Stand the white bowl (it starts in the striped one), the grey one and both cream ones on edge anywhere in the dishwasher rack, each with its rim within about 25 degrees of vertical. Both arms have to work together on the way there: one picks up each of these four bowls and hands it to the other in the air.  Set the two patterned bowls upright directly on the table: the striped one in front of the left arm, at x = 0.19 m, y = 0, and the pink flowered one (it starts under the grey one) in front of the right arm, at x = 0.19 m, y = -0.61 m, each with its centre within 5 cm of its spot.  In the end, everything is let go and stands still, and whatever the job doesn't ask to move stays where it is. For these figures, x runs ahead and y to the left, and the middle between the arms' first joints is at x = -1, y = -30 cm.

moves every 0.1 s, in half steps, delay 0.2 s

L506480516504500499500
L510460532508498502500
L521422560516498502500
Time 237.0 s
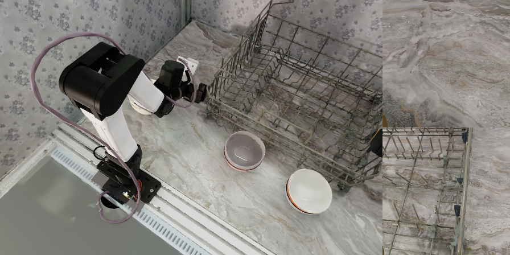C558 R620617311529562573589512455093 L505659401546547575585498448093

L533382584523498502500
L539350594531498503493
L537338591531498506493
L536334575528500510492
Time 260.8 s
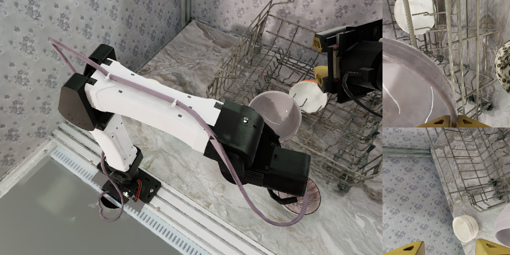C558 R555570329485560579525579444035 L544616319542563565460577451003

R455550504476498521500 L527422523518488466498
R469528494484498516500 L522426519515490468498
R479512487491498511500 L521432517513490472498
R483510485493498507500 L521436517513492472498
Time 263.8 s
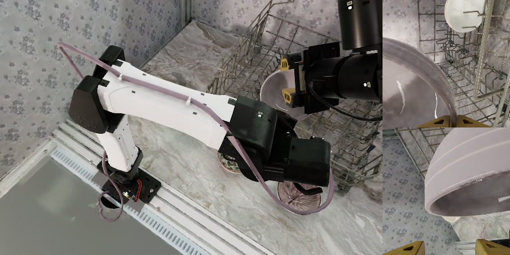C558 R546584330478573565517569429036 L551606324546547576480588458003

R513510569518504495500
R510508561514504495500
R507508550511504495500
R506506542509504496500
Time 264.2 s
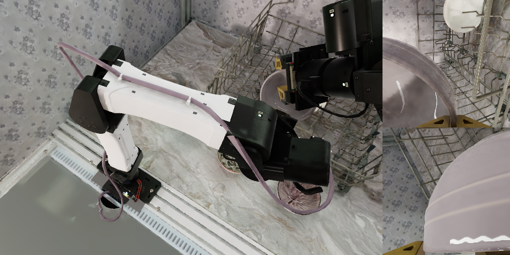C558 R547589336481571568519571432036 L551606324546547575479588457003

R507508536507504496500
R508510533507502496500
R510508532506502494500
R508508530504502495500
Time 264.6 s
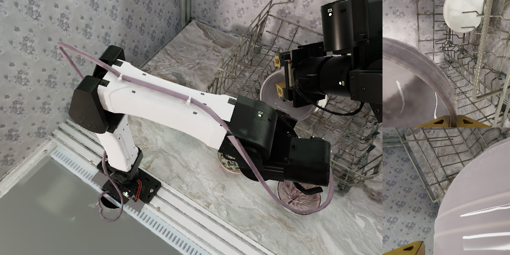C558 R547589338481569569518572433036 L551606324546547575479588457003

R508504526505504497465
R505502518503502498465
R504494509504502499485
R503494508503500498491
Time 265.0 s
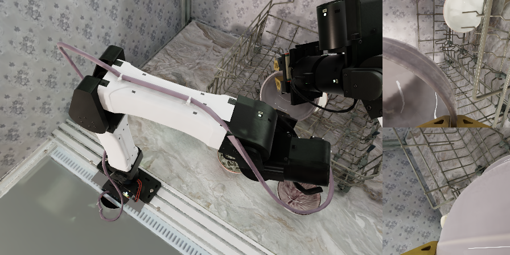C558 R547590341482569570519572433015 L551606324546547575479588457003

R503496508503500498491
R503494508503500498491
R503496508 L498498501502500499522
R502496506 L498500501502500499522
R503494505 L498500501500500500516
R498484497 L501508497
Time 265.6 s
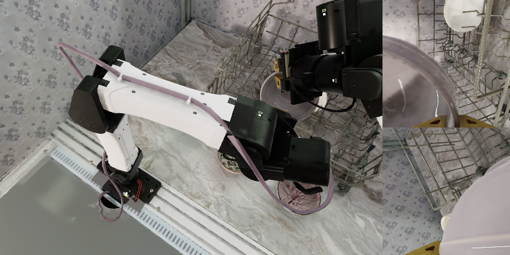C558 R548591342483569570520572433011 L551605324546546576480589458015

R496478491506500506491 L502512496
R496478491504500507491 L503514493
R496480491503500505491 L490510482497502507500
R498482489503500505491 L479504468498502508500
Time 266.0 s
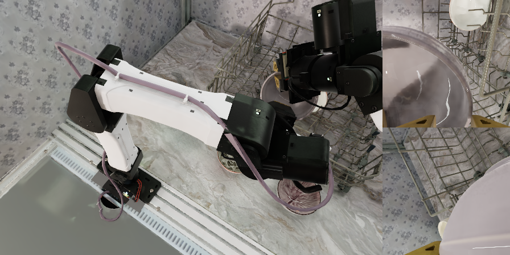C558 R548593343485570570521571433011 L550604325546545577481589459023

R498482489 L462496465494500509500
R499482491 L450494469491498508500
R508462512509504503491 L425510507483488514500
R517446532517506500491 L404524536476480518500
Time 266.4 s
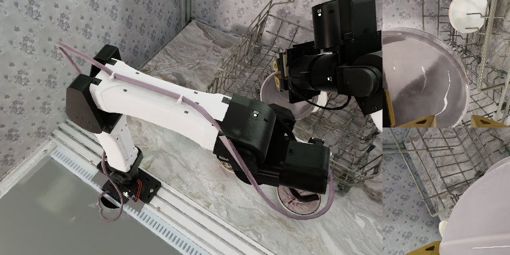C558 R548592344484570570520572433011 L548601321548546575481589458023

R530446569523508494491 L383528569470476520500
R544480605517512486490 L370530597466472521500
R551528647512514475491 L365542608463468520506
R552558670509512470491 L371552599461466517506
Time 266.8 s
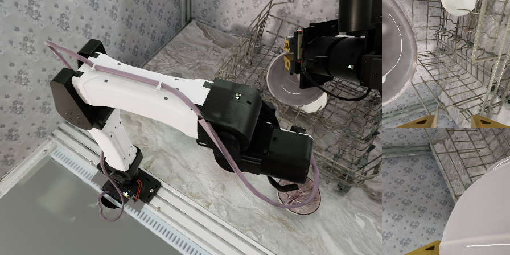C558 R550578346484559579516581444011 L537600326541555573482583448023

R545586670508506468491 L376564584458466516505
R541592665509502467491 L378570573457464515500
R532614652506494467491 L379574564453462512500
R525624647509486467491 L382576558452462511500
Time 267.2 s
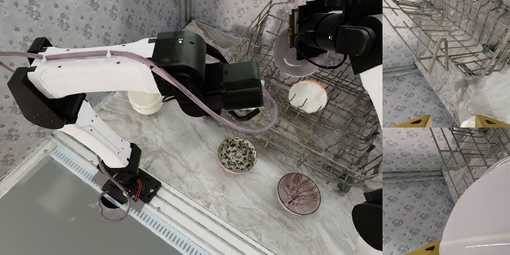C558 R558584369495555584520583447011 L516602347525567570497573431029

R520628629508480466491 L387584547446460510500
R516628613509476467491 L396590539443462509500
R506616588507474471490 L409602533437466506506
R499604570507472474491 L421608529433468501506
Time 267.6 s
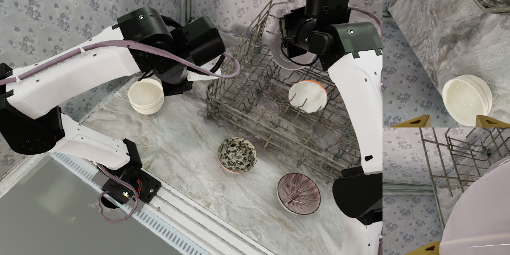C558 R562596386499552585531581451011 L497608360506578562517561422030

R493576551505478482491 L440614526432476495505
R491556537504484488491 L459616528433482490500
R493548529502488492491 L478606522442492486500
R494552523498492494491 L491592516450496483500
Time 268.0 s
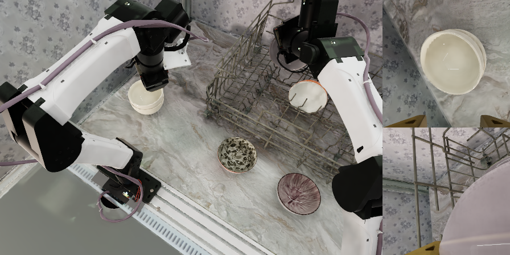C558 R564607395497549587545578457011 L475623370487593535541537417036

R495558521494492494491 L509562503467504484500
R495560518492494496491 L516542494478506486500
R497554517492494496491 L519530489484506487500
R499544510493496497491 L515526487486504490500
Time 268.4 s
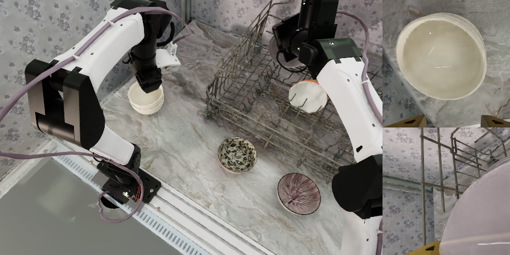C558 R564607396495547588547579460011 L471633375487598516547520414037

R501524504 L513526487486502490500
L511526488487502492500
R501486502 L509524489488500493500
R500486500 L507516493492500496500
